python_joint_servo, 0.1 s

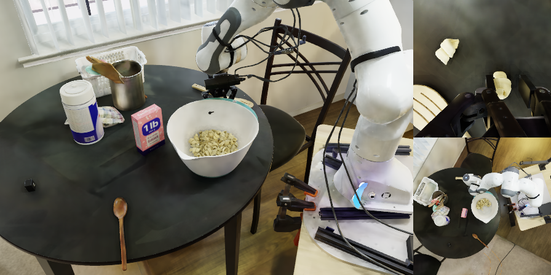R joints -23 40 -7 -109 5 142 29, 499 -296 23, -14 5 -99, 87 49 -10, 34. Camera 185 801 839, 25 -72 -64, -95 -32 0
arm.servo_j([-0.405, 0.697, -0.122, -1.910, 0.095, 2.480, 0.501])
arm.gripper.move(0.034)

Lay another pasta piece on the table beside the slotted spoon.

arm.servo_j([-0.392, 0.617, -0.132, -1.955, 0.083, 2.444, 0.508])
